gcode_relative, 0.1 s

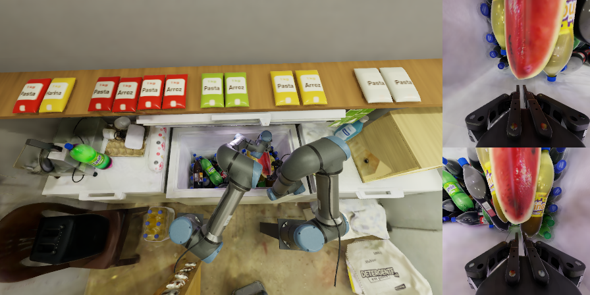R 358 -247 326, -3 14 -99, 13 -98 -14, 10. L 662 -195 335, 28 -14 -95, -12 98 -18, 9. Camera 64 91 1627, 38 4 -92, 6 -100 -2

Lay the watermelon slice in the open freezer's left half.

T1 G91 G1 X-2.3 Y1.0 Z-6.7 A0.2 B-0.2 C0.0 S9.6
T2 G91 G1 X1.9 Y-1.6 Z-9.0 A-1.5 B-0.1 C-0.2 S9.1
